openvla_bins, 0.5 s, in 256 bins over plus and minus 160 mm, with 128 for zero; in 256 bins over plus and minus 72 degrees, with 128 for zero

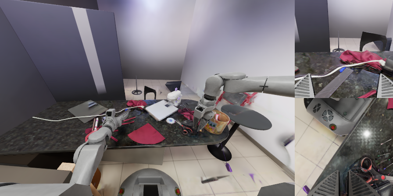R 340 207 620, -1 87 50, -61 -40 69, 14. L -221 124 734, 1 -22 97, 100 0 -1, 119. Base. Camera 614, 0 -86 -50

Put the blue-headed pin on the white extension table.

128 128 128 128 128 128 29 128 128 128 128 128 128 252 148 132 129
